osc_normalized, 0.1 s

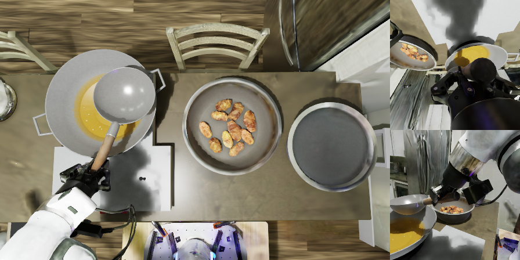R 427 268 325, 56 -12 -82, 19 98 -1, 31. Camera 454 -13 1011, 10 1 -99, -1 -100 -1

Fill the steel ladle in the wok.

[0.019, -0.087, 0.028, 0.001, -0.004, -0.059, 1.00]
